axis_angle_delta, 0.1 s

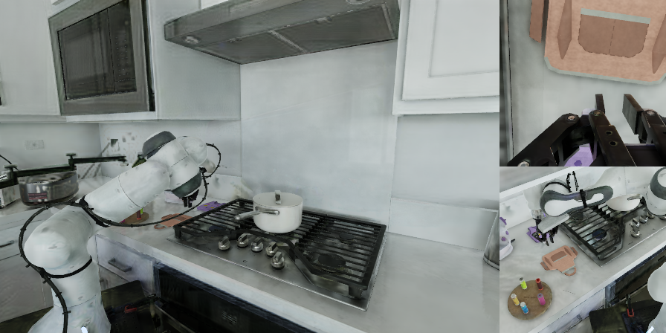R 410 -474 57, -5 2 -100, 88 48 -3, 23. Camera -811 -56 465, 82 -54 -17, -55 -84 -1

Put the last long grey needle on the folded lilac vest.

position: -0.4 4.7 1.0; rotation: -0.11 -0.53 0.84 4.7; gripper: 2.2
